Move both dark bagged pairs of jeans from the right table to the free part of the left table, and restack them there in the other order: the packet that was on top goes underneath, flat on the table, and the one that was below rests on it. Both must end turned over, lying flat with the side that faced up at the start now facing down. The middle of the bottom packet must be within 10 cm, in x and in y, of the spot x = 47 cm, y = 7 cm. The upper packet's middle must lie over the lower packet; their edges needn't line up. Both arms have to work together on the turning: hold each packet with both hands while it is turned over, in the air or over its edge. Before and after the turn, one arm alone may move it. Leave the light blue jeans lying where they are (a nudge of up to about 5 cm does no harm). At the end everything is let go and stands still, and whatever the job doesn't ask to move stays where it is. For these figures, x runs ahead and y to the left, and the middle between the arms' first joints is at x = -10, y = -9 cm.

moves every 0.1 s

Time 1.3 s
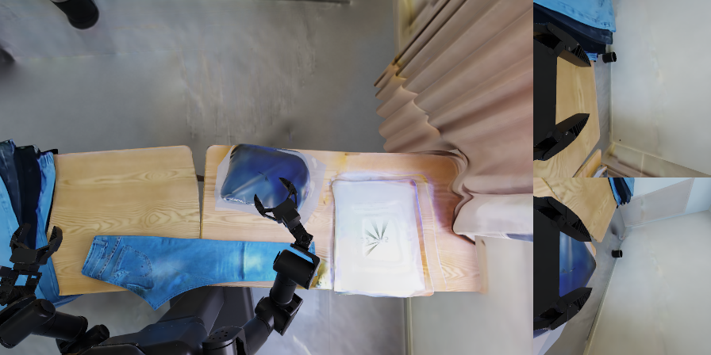C583 R503741274446526580583502555095e509764158 L316741244511527596599500489095e343771130

R509503503498503499460 L513503502501506505495
R518506505497506498460 L525506504502512511495
R522507507496507497460 L531512505501514513500
R523507507496507497460 L531513505502514512500
R522506507496507497460 L532512504502514512500e481492476
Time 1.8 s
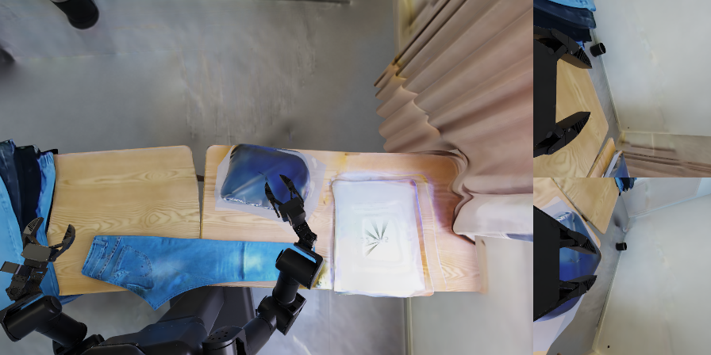C583 R512744276456532584589501546042e511762159 L328743246526525593593520469090e339770123

R521507507495508497460 L531513504502513512500e477490479
R521507507495507498464 L531512504503513513500
R520507507496507498478 L531513504504514512500
R521507507496507498492 L531512504504514512500
R520507507495507498500 L530512505504514511500
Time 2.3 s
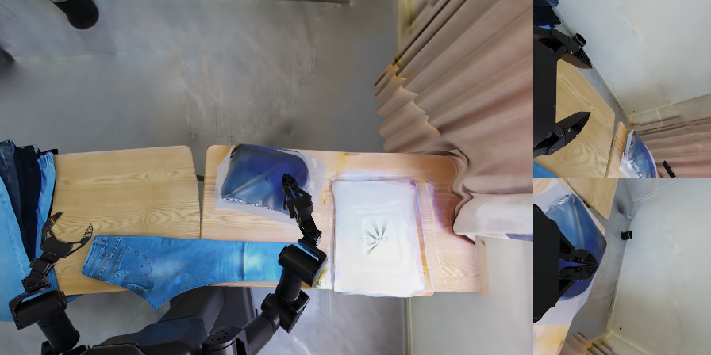C583 R523748279469541586594501534000e514760162 L344747249542525587576543451090e330766117

R522507507495507498500 L532511505505514511500
R520507507495507498500 L531510505506513511500
R521507507495507498500 L531509505507514511500
R520506507496507498500 L530509506507514511500
R521507506495507499500 L530509506507513510500
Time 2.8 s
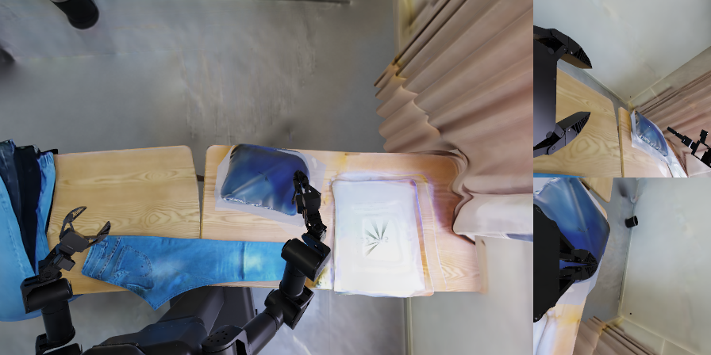C583 R534752283481549585598501521000e518756166 L360751251558525578552563442090e324763121

R520508506495507499500 L531509505508514510500
R522508507495507499500 L530509505509514510500
R520509507495506499500 L529508506509513509500
R521509507496506499500 L530508506509513509500
R520510506496507499500 L530508506509513509500
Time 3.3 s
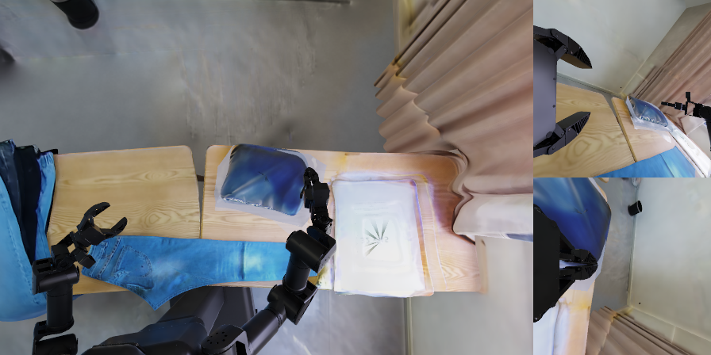C583 R545756285492557582600500509000e520753171 L375755253571524566525579444090e321762132

R517510505496506500500 L530508507510513508500
R513508505497504500500 L530507507511514508500
R512508504497504499500 L530507506511514508500
R511509503497503499500 L530506507511513507500
R509510503498502500500 L531507507511513507500
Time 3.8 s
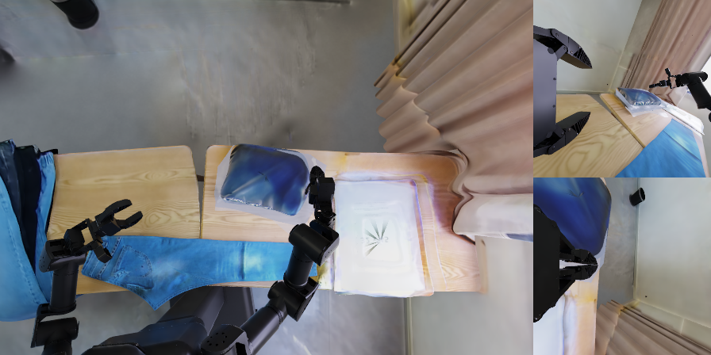C583 R552761287498561579600500502000e520751174 L391759256582523552501591458090e323760147

R509511502 L531507507511513506500
R506513502499501500500 L532507507512513506500
R506515500 L533508507512513506500
R504515500 L534508507511513504500
R504515499 L534509508510512504500
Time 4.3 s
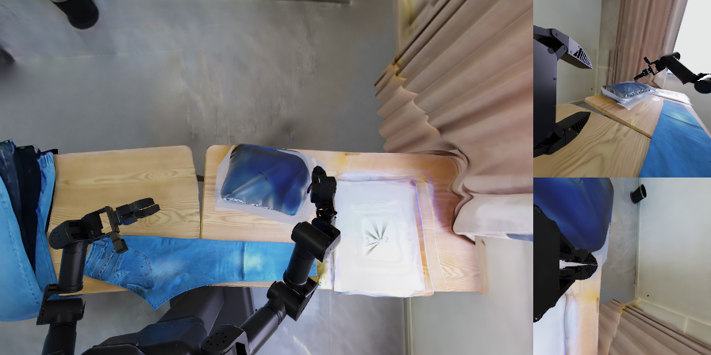C583 R554767288499561579600500501000e519752174 L408764259591522536484597481090e329756165

R504511499 L525507507507508503500
R503505499 L525507507506506502500
R502501500 L529511508506506502500
L525507505504505501500
L523508506502503501500
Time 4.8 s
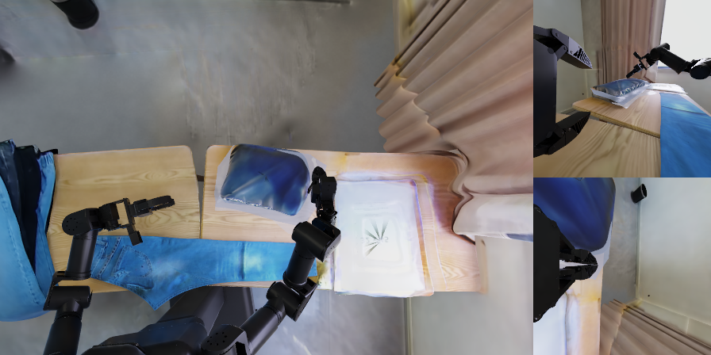C583 R555769288499562579600500501000e519752174 L421769262593522529480598492090e337752176

L524512507
L524510506
L512505504e501493508
L510505504e499492508
L510508503
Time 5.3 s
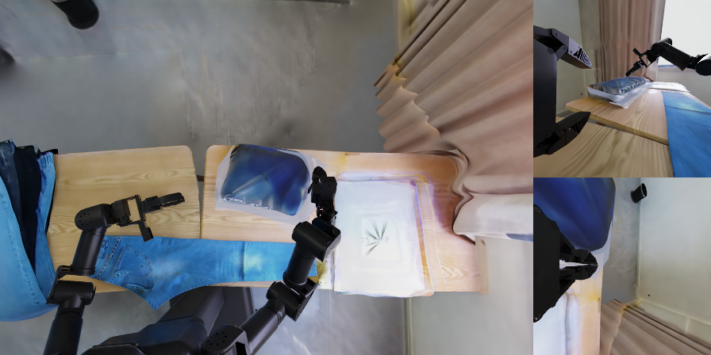C583 R555769288499562579600500501000e519752174 L429773264593522528479598493090e341750180

L512507502
L510504503
L508503503
L507503503
L506503502e499493506
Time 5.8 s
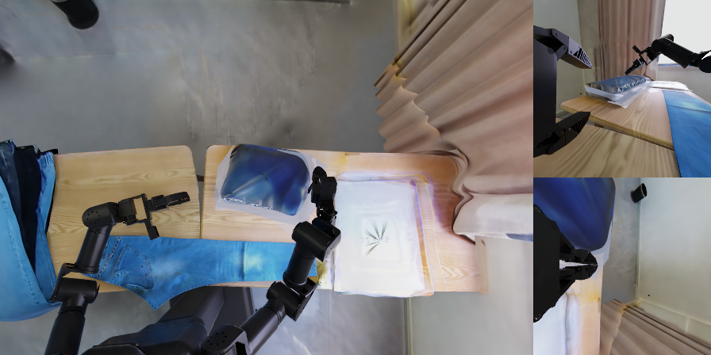C583 R555769288499562579600500501000e519752174 L434775265593522528480598493090e344749182

L506503502e498492506
L505505501
L504503501
L502500501
hold
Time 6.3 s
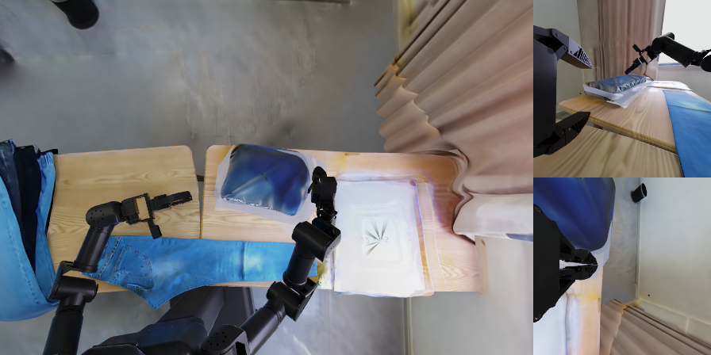C583 R555769288499562579600500501000e518753174 L435776266593522528479598493090e344747184

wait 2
R501515501 L506502503
R502529502 L511505504
R497536499 L514506504
R493531498 L513506505
R479518499 L513506505501500500500
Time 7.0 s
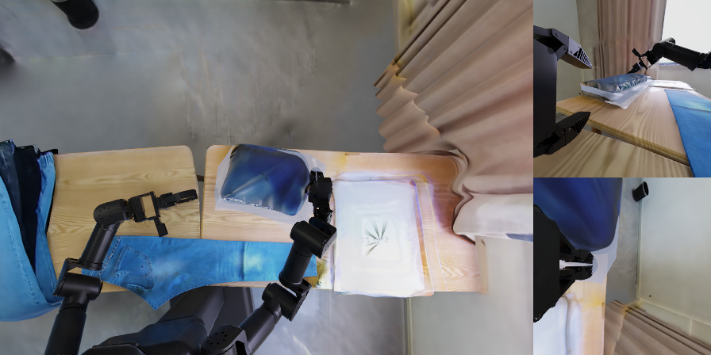C583 R554780289500561579600499500000e514756172 L441778268593522528479598493090e348746186

R468507499500499500500 L512506505
R458503500500496501500 L512507505e507492508
R458504500499496501500 L512506506500499500500e507492508
R473504500 L507506503
R474503500 L503502500
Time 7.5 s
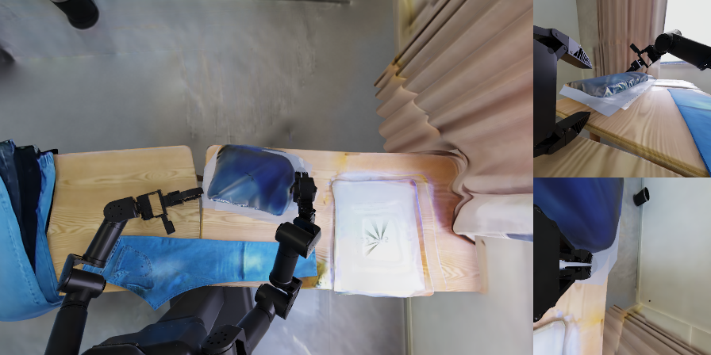C583 R539781289498561579600499503000e508760171 L446781270593522529479598493090e352743189

R474503500499498501500
R470503501500496501500
R482503500
R484503499
R484504499 Le494496502
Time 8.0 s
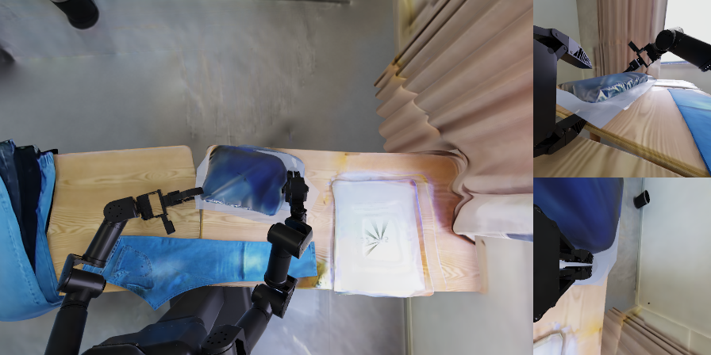C583 R531780290497561579600499505000e505762171 L446780270593521529480598493090e352743189

R482504499499498501500 Le494495502
R485504499 L499503498
R486504499
R487504499
R487504499499498501500
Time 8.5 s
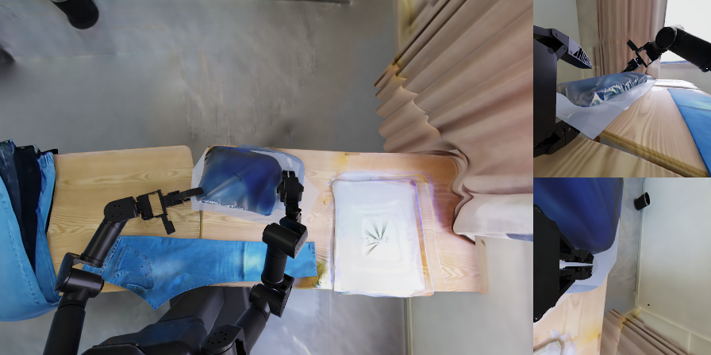C583 R526780290496561579600499506000e503763171 L446781270593522529479598493090e351742190

R487504499
R488504499
R491505499
R494505499 Le497496502
R494504499 Le497496502
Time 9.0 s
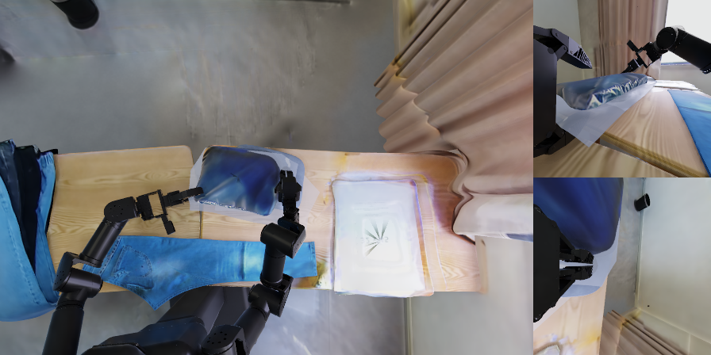C583 R524780290496561579600499506000e502763171 L446781270593521529480598493090e351741190

R494504499 L500502500
R495504499
R495504499
R496504499
R497503499
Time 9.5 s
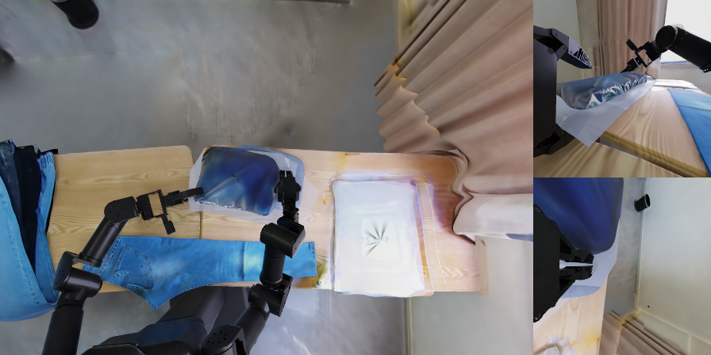C583 R524780290495561579600499507000e502763171 L446781270593522529479598494090e351741190

R497503499
R497503499
R498503499
R498503499
R498503499
R498503499
R498503499
R498503499
R498502499
R498502499
R499502499
R499502499
R499502499
R504496497502494495500 L495500499501500496472
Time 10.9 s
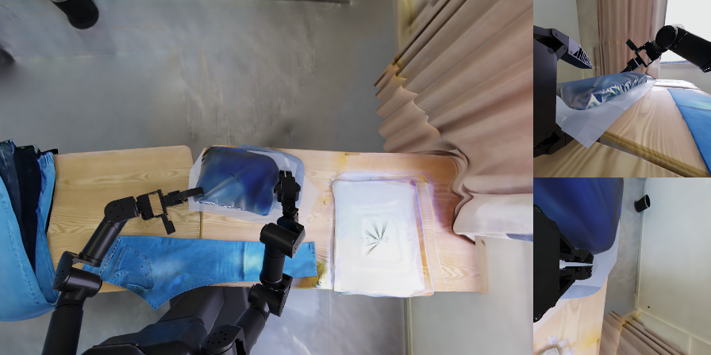C583 R523780290494561579600499509000e503763170 L446780270594520529481598494088e351741190

R509489494505489490500 L489499499502500493472
R516485492507488487500 L491503499503500490460
R519481493508489486500 L498502499504500488460
R521479494508490485500 L502504498501500494460
R520478494509490486500 L502502498500500499460
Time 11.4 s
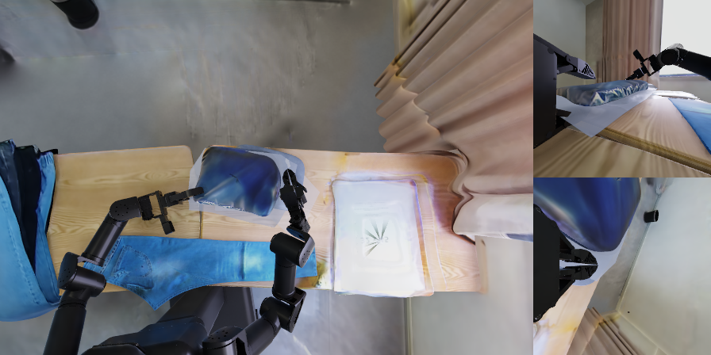C583 R527774287487553584593476529000e514761158 L443780270595505531496600499050e354741191

R520478494509490486500 L502500498500501500460
R521480493509490485500 L502500498500501500460
R519480493509490485500 L500486498500501499460
R518481493509491486500 L498472497
R513480493509490486500 L495462497501500497490
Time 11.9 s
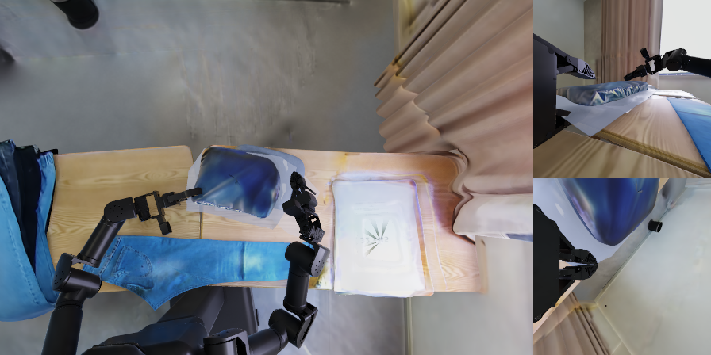C583 R533766284481544588577451541000e521757149 L442776269595507530493600498049e348741190

R509480492509489486500 L495457498501500495490e473497495
R502480490509488488500 L491458495501501495490e472494495
R497481489509488489500 L486463491502502498490
R491482489509488490540 L480468488
R488483489508487491540 L476468487501501497490
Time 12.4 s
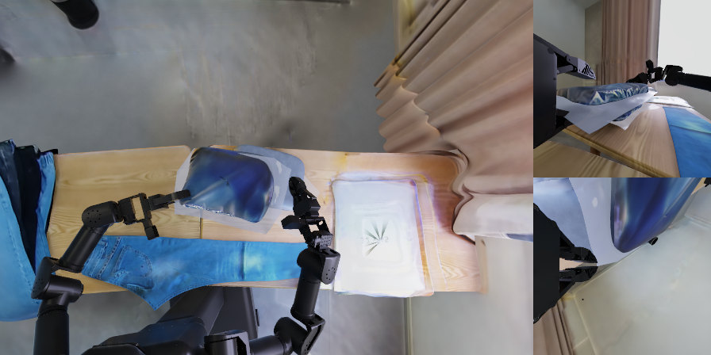C583 R529759278468535588555432548016e525753144 L433762266596505529495600498050e334740185

R492487493506491494540 L484477490501501497490
R489486493506491495540 L483479489501502497490
R479484490507488494540 L478478486501502497490
R485487492506491495540 L480481491
R484488492506490496532 L481480490500501497490
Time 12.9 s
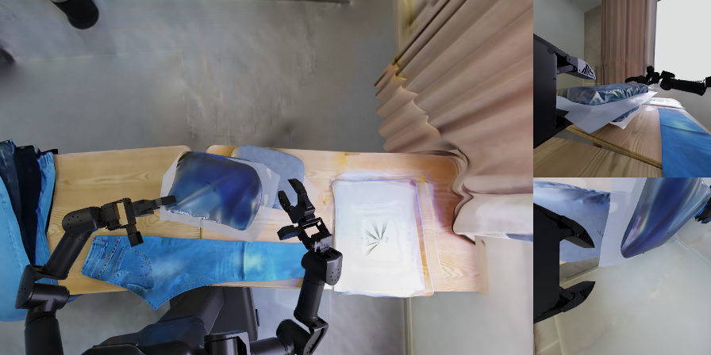C583 R520754274454530584541424550079e527751143 L423755260596504527496600499050e323739180

R477486489507487495520 L477478484500502497490
R482488493505490496509 L480481490
R481489492506490496500 L481481490501501498490
R475486489508487496500 L478478485501502498490
R481488492506490497500 L481481490
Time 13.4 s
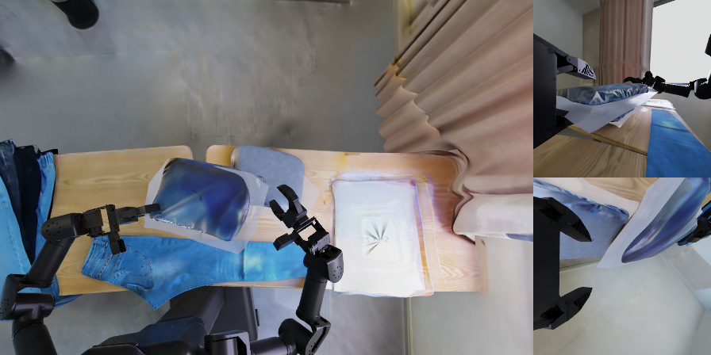C583 R509750268439525575526417549094e529750144 L411749253597504525496600499050e314736174

R481488493507490497500 L481481490501501498490
R474486489509487496500 L477479485500502497490
R480488492506490497500 L480481490501501497490
R480488492506490498500 L480481491501501498490
R474486489509487497500 L476478486501502498490
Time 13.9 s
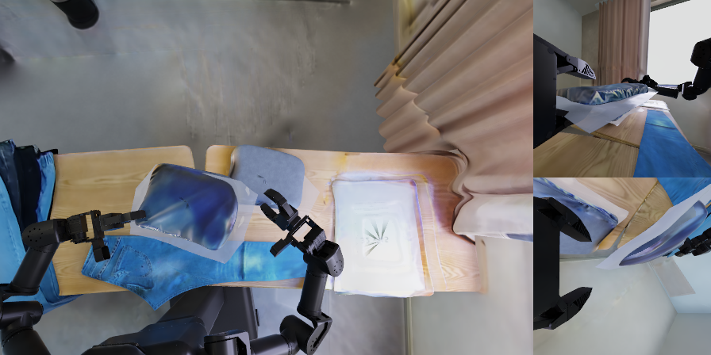C583 R497746263426520564514411544094e530749148 L401744247597504522496600498050e307732168

R480488492507490498500 L480479491501501498490
R480488492507490498500 L481479491501501497490e492496492
R473486488509487498500 L477477486501502497490e490494489
R479488492507490499500 L480481490501501497490
R480489492507490499500 L480482491
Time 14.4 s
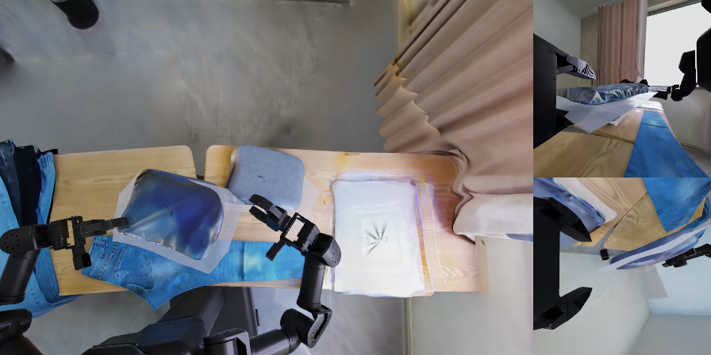C583 R485742258415515551505407536094e530748154 L390738241598504520496600499050e302728163

R473486488509486499500 L476479486501502498490
R479488491508490499500 L479479490501501497490
R479489491508490499500 L480479491501501497490
R473487487509487500500 L475477488501502497490
R479488491507490500500 L479480491
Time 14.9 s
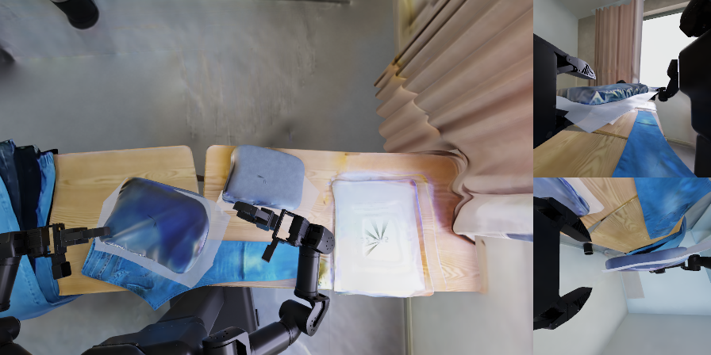C583 R473737253406509534499403525094e529747162 L378732234598504517497600498050e297723158

R479489491507490500500 L479479492
R474487487510487501500 L475478487501501498490
R479489490508490500500 L480479491502501498490
R480489491507491501500 L492485499502500497490
R478488489508489502500 L498490501
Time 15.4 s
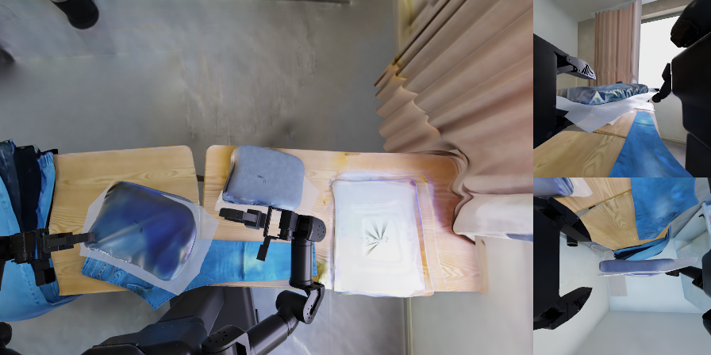C583 R461733247401504516498401513094e526747170 L370728231599503516497600499050e295720156

R478489490507490502500 L500492500
R489492495505495500500 L500492500
R491493495504496500500 L500492500
R490493494505495501500 L500492501
R489493494505494501500 L500494500
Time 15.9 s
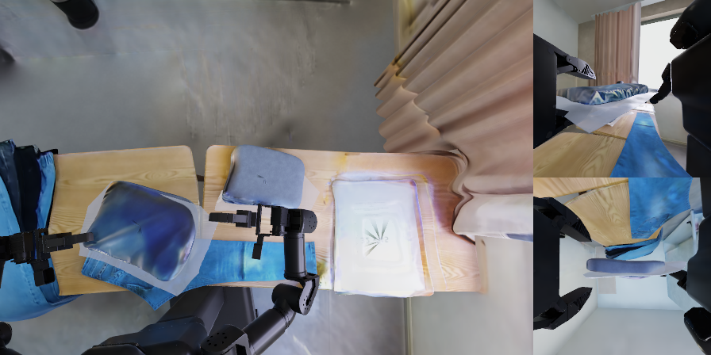C583 R454730244400502506499400506094e523747176 L370727231599502516498600500050e295720156

R492494496504496501500 L501496500e498494500
R494494497503497501500 L500498500e498493500
R495495496503497501500
R495495496503497500500
R495496497503497500500
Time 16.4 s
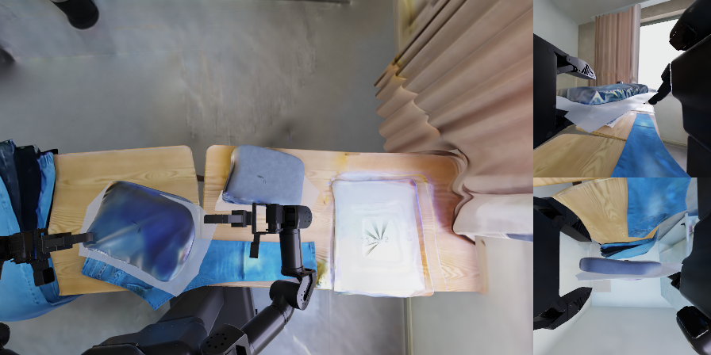C583 R450729243400500500500400503094e521747179 L370726231599501516499600500050e294719156

R496495497504497500500e492503506
R498496498503499500500e493504504
R500495499
R502496500
R502498500
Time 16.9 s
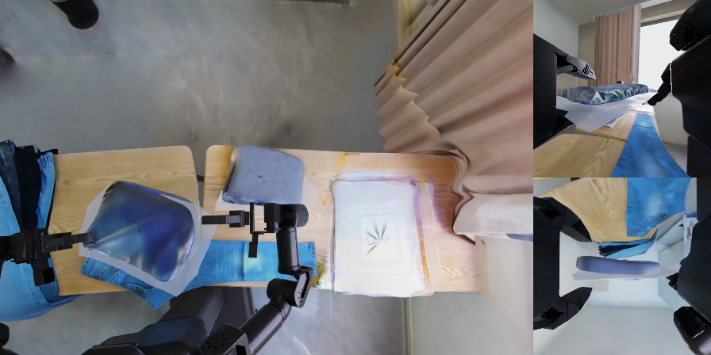C583 R449728242400500498500400502094e519748180 L370726231599501516499600500050e294718156

R502498500
R502498500
R501498500
R501498500
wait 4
R485499498500496501500
R473499497500493501500
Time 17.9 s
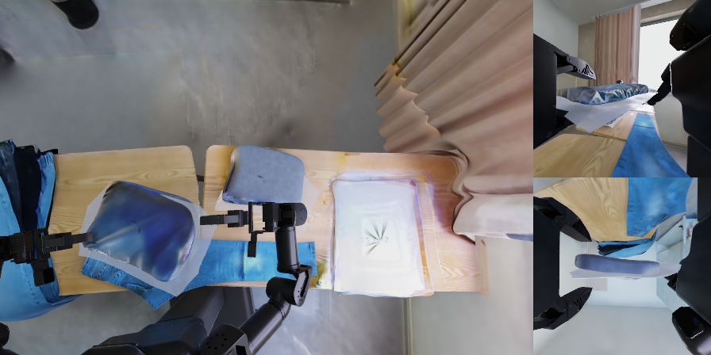C583 R446727242400499495501400500094e518748182 L370726231599501516499600500050e294718156

R474501497500493500500
R480501498500495499500
R482501499499496499500
R483502499499496500500
R486502499500496500500
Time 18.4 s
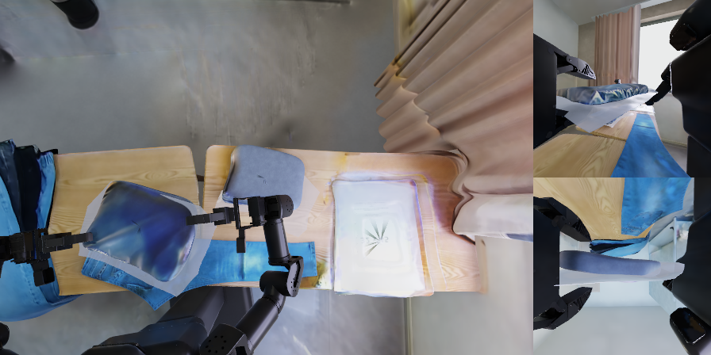C583 R436727241401499487501400500094e512748188 L370726231599501516499600500050e294718156

R489502499500497500500
R491500500e490504504 Le498493500
R494501500499499500500e491505502 Le498493500
R497497499499499500460
R500495500499500500460
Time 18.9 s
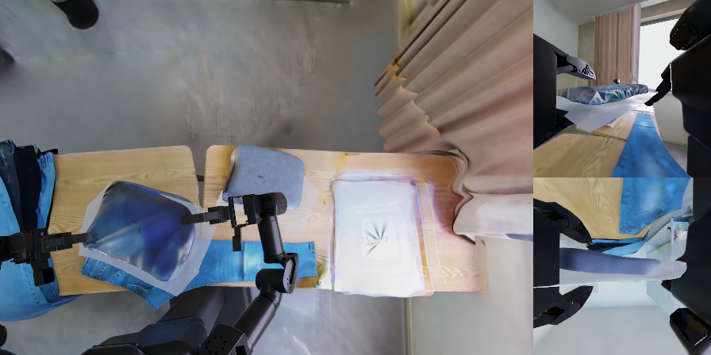C583 R433727241401499485501400500082e509749189 L370726231599501516499600500050e294717156

R500496500500500500460
R500497500500500500460
R500496500500500500460
R499496500500500500460 L500502500
R499497500500499501460 L500503500
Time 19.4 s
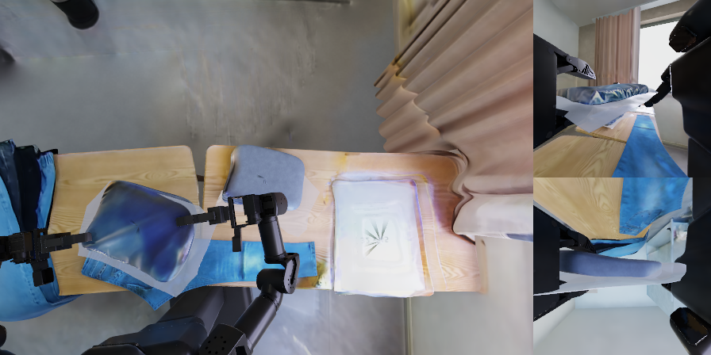C583 R434726241401500485500400500049e510749189 L370725231599500516500600500050e294716156

R499497500500499501460 L501503500
R499498500500500501460 L501504499
R499497499492500499490e503503494 L501503499491500500490
R499497499484500498490 L500502499483500498490
R499499498475499497490 L500504499475501497490
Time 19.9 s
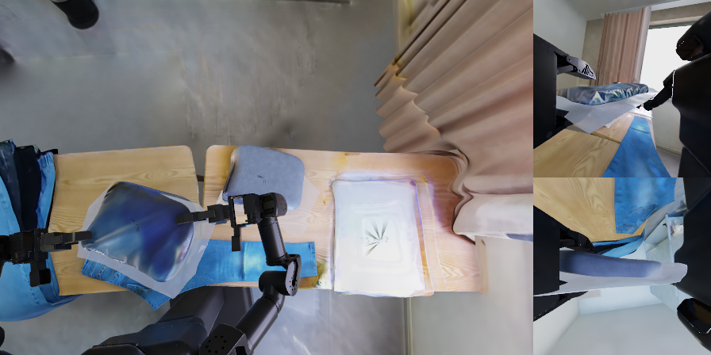C583 R434725241401500485497401517049e513748187 L370724231599501517502599483050e293715156

R499500498469499496490 L500504498470501496490
R499501497464499494490 L500505498464501495490
R499501496460499494490 L500505498459501494490
R499501496456499493490 L501505497455501493490
R499502496454499492490 L501504496453500493490
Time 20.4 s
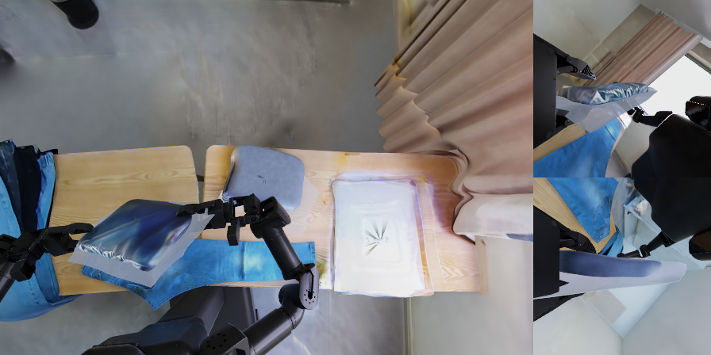C583 R434726242401500485488439578049e529739178 L370726232599501516512562423049e291709151

R499501496455499492490e524477487 L501502496453501493490
R499500496455500492490e518478491 L501499496454501493490
R500498497455500493490 L502498496455501493490
R500498498456499493490 L502497497456501492490
R500498499456499492490 L501497498456500492490e498496491
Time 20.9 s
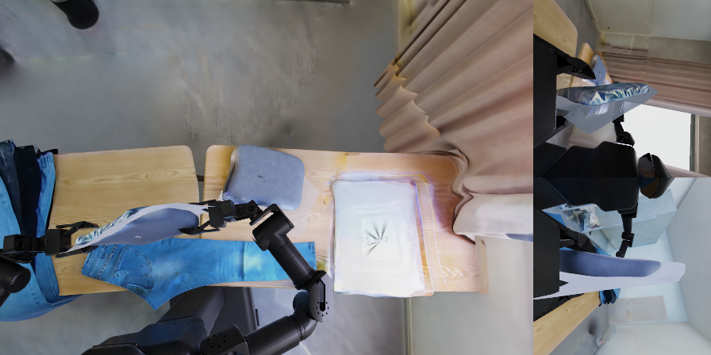C583 R433727241401499485485522596049e537727176 L370727231599500515515478404049e288704142

R500497499456499492490 L501495499456500493490e499497497
R500498498456499492490 L501495500456500493490
R500499499456499493490 L500497501456500493490
R499498500458499493490e486504521 L500496502458500493490
R499497501459500494490e485504521 L500496502460500493490
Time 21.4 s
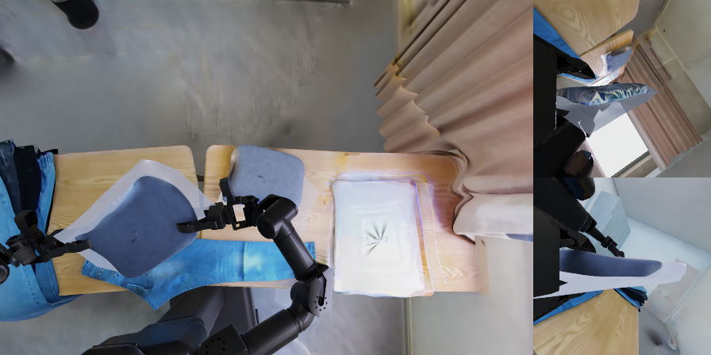C583 R434727240401501484493588548050e535722184 L370727230599500515507412452049e288702145

R500497502464500495490 L500497502464500494490
R500499502467499496490 L500498502467501495490
R499499501474500496490 L500498501474500495490e505505515
R499500501479500497490 L500499501480500496490e503506510
R500501501489500499490 L500500501490500498490
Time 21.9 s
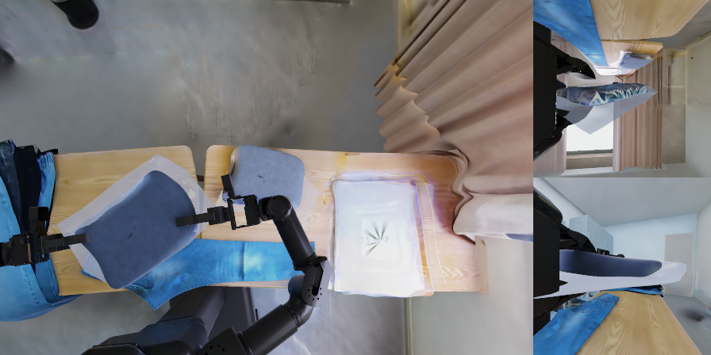C583 R434726240401501484500600502049e533719190 L370726230599499515500400498049e290702152

R500501500
hold
hold
R500499500500500501535
R500499500500500501535
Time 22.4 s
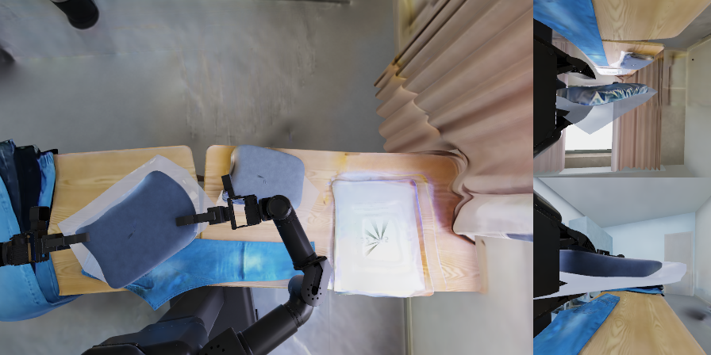C583 R434726240401500484500600500060e533719190 L370727230599500515500400500049e290702153

R500499500500500500531
R500500500500500499515 L500497500
R500501501500500500505 L500497500
L500497500
L500498501
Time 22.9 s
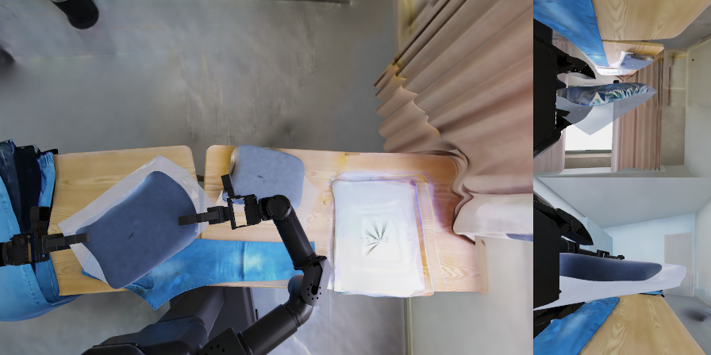C583 R433726240401499484500600500084e533719190 L371727230599500515500400500050e290702153

hold
hold
R515500502500501500510
R530500505500503500510
R532501508500504499509
R530501507500504499500 L492511506500496501490
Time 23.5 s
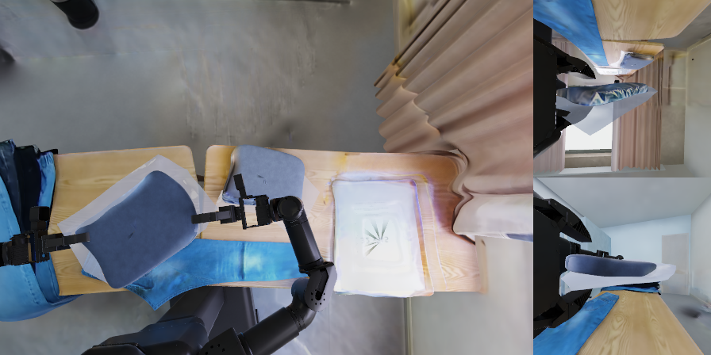C583 R444726241401500487500600500093e535717187 L370727231599499516499400500050e290702152

R532501507500504500500 L484523512499491502490
R532501508501504500500 L480528512499489503490
R529502511504507498500 L481529511499490503490
R528503513506510497500e516482480 L482530511498490503490
R526503511506510497500e516479479 L482529511498490503490
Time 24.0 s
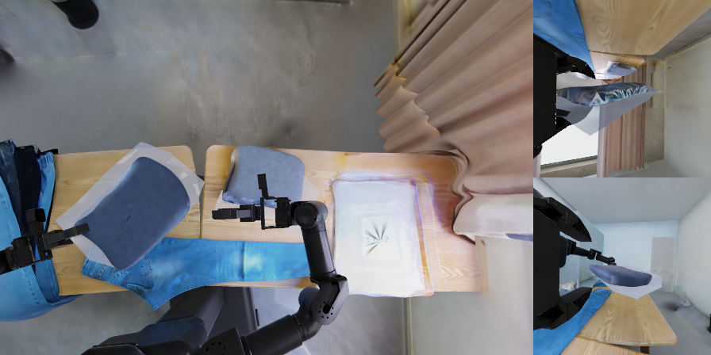C583 R459727247400503500503600506094e540712181 L361739238594503534503400501050e289705148

R523506509506510496460 L481529511498490503490
R522507510506510496460 L482530511498490503490
R520506509506509495460 L482529510498491503490
R520506510506510495460 L482529510498491503490
R522506510506510495460 L481530512498489503490
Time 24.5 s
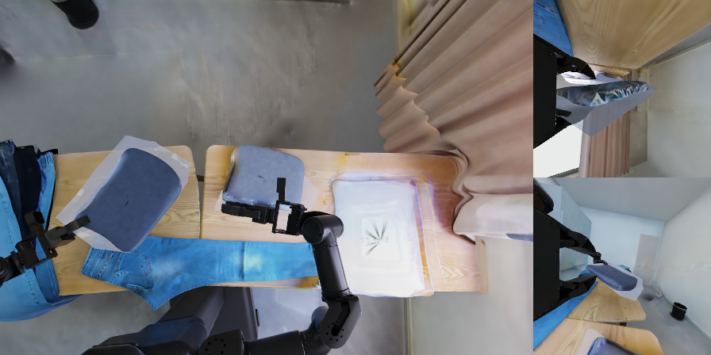C583 R471729253402509519512598517041e546701171 L351752245586508551507400504050e289707145

R521508508505509494460 L481529511498490503490
R521509509505509494465 L483529509497491503490
R523508510505510494479 L483531511497491503490
R522508509505510494493 L484530510498491502490
R524509511505511493500 L488530506498493502490e502512501
